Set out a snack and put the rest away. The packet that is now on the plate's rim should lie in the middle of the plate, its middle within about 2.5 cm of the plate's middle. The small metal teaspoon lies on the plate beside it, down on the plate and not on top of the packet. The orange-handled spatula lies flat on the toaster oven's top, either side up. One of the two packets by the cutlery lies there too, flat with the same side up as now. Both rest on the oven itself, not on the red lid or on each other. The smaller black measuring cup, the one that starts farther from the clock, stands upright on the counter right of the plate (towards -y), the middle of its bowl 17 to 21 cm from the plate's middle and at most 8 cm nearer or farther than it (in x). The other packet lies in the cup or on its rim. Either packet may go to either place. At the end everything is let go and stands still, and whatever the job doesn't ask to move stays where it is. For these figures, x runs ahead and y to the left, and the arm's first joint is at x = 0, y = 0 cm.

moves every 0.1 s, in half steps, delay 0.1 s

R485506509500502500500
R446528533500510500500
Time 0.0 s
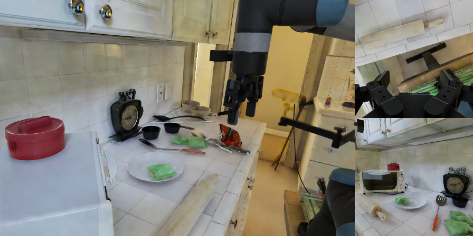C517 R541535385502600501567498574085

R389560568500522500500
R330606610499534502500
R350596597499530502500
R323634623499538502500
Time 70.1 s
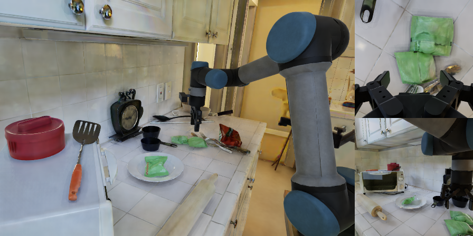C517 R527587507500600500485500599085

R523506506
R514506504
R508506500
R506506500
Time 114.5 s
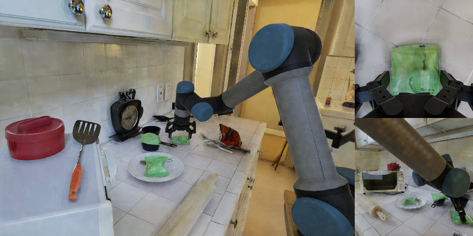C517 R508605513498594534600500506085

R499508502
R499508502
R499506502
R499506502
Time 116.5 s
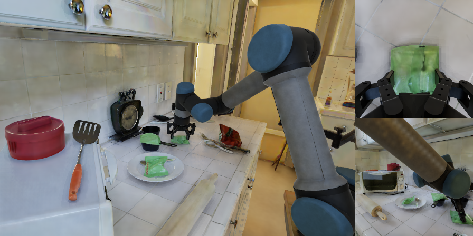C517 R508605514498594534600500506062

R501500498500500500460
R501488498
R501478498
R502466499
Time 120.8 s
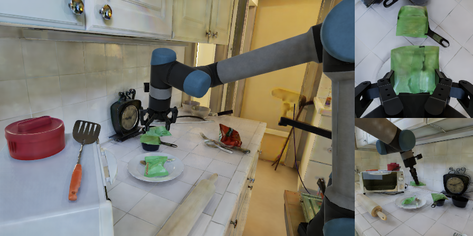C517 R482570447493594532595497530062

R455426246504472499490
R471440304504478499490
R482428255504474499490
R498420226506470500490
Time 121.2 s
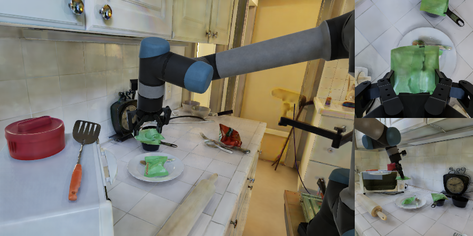C517 R478563420491594532591495540062

R503432275504476501490
R519428263504474501490
R530432278504476501490
R537436297504478501490
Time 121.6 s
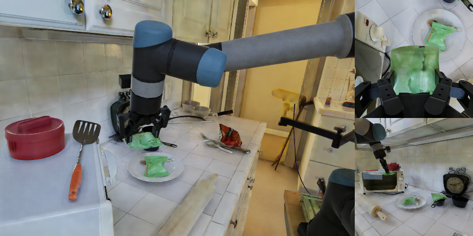C517 R479555391488594533587494550062

R533446335503482503490
R526460387503486503490
R516474432501492502490
R507482465
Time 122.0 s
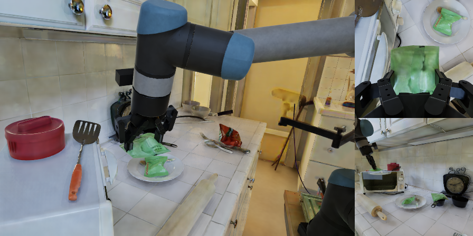C517 R483550373485593533583493556062

R503488482
R498490491
R497490495
R497492497
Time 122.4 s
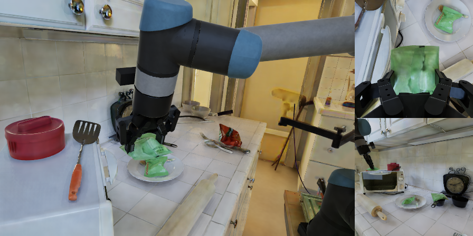C517 R483549371485593533582493556062

R499494498
R498496499
hold
hold
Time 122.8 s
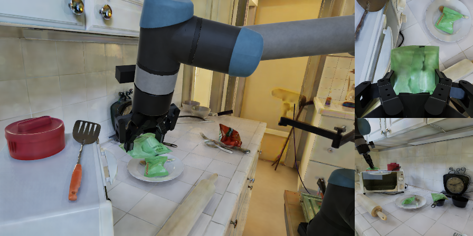C517 R483548371484593533582494556062

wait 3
R490500497
R466492487500498500490
R428484468499496502490
R386476447498492501490
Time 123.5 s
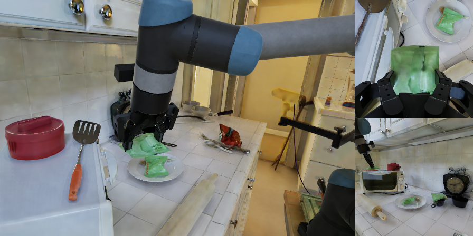C517 R481547370484593533582494557062

R346472426495490503490
R318474404495488503490
R302480388493486502490
R301490375493486502490
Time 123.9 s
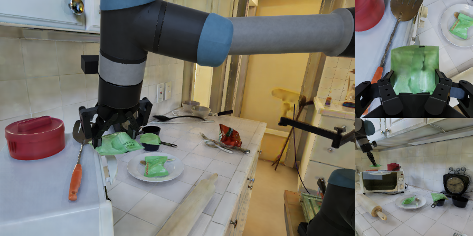C517 R462543361481593531580496560062

R312502372493486502490
R334512376495486503490
R364518390495488503490
R401520414496490501490
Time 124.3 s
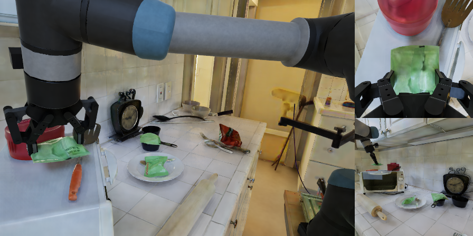C517 R440542347478594527576499565062

R437518442498494501490
R464516464
R480512480
R490510489
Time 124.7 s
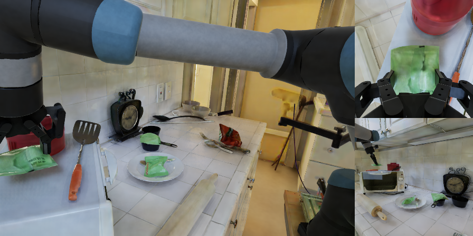C517 R433544340477594526575500567062

R496510493
R497508495
R499506498
hold
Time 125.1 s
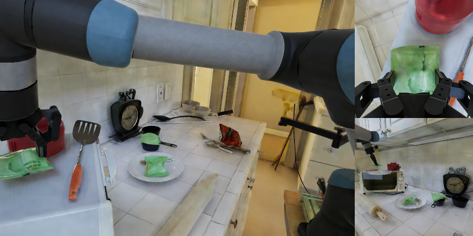C517 R432545339477594526574500567062

hold
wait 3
R499510502
R497522503
R497534503
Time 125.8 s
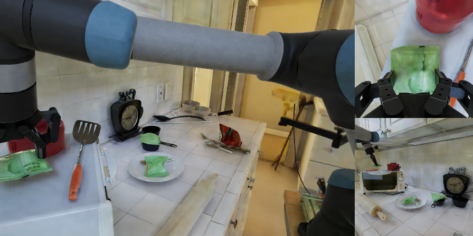C517 R432545339477594525574500567062

R497532503
R497534503
R497532503
R499530504
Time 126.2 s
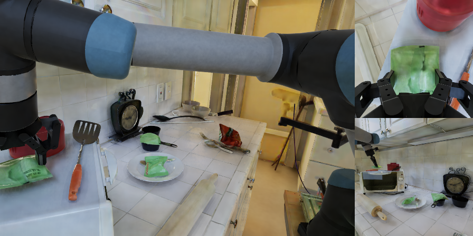C517 R432549339477594525574500567062

R499530504
R499528504
R499526504
R499522504
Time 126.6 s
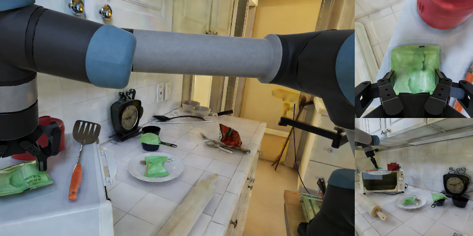C517 R432552339477594525574500567062

R499518504
R499514504
R499512504
R499508504501500498523
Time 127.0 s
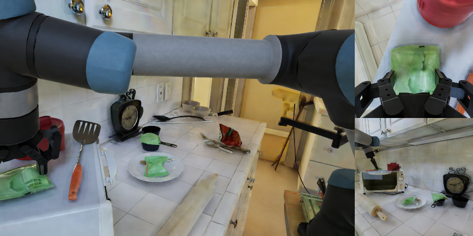C517 R432553339477594525574500567062

R499508504501500498523
R499506504501500498523
R499504502500500500523
R499502502500500500520
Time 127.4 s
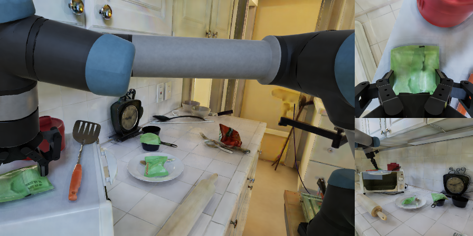C517 R431554339477594526574500567081

hold
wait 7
R503486497
R506474493
R509464490
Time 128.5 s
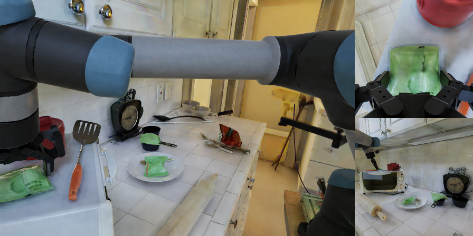C517 R432554340477594526574500567085

R509464490
R509458488
R509454488
R512448487
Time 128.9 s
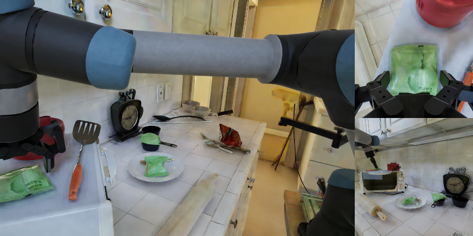C517 R432551339478594526574499567085

R512444485
R512442485
R512442485
R512442485
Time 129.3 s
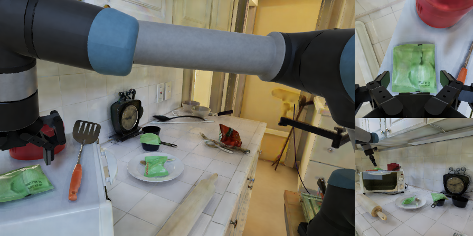C517 R434546337478594525574499567085

R512446487
R509456488
R506468491
R504476493
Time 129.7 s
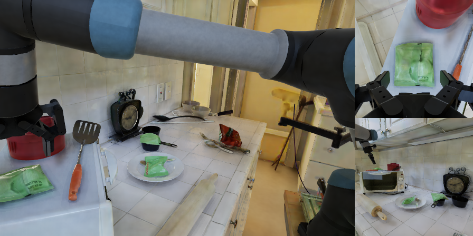C517 R435542336478594525574499567085

R503482495
R503486497
R501488496
R501488498
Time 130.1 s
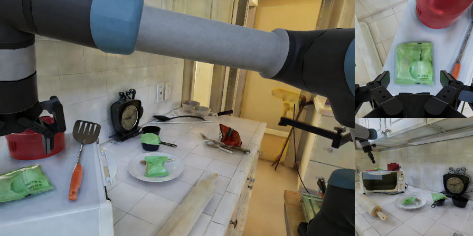C517 R435540336478594526574500567085

R501490498
R500494500
hold
hold
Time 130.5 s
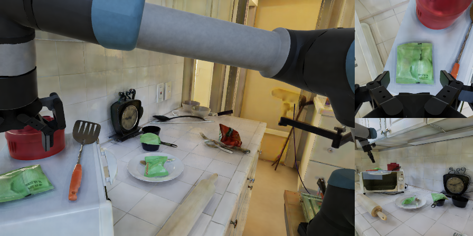C517 R435539335477594526574500567085

hold
hold
hold
hold
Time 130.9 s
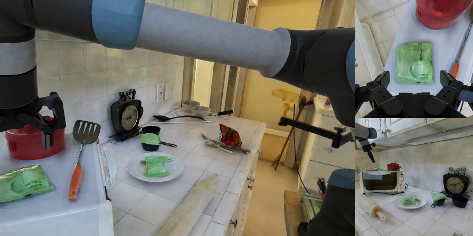C517 R435539335477594526574500567085

hold
hold
hold
hold
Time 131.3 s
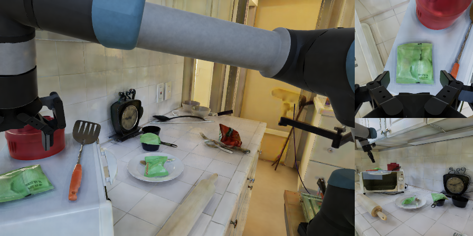C517 R435539335477594526574500567085

hold
hold
hold
hold
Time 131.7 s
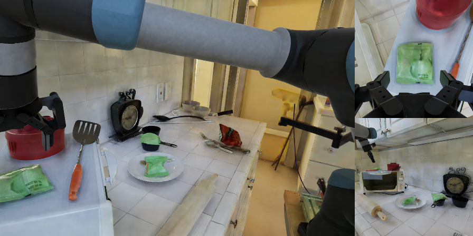C517 R435539335477594526574500567085

done
